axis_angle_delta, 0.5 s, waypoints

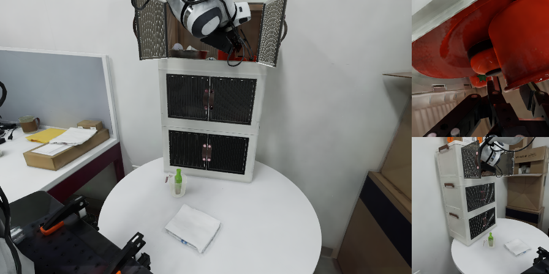R 923 1 629, 85 7 -52, 11 95 31, 29. Camera 9 -373 618, 80 44 -40, 50 -87 4

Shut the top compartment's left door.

position: -5.0 -0.6 2.7; rotation: 0.70 0.61 0.36 0.2; gripper: 2.8
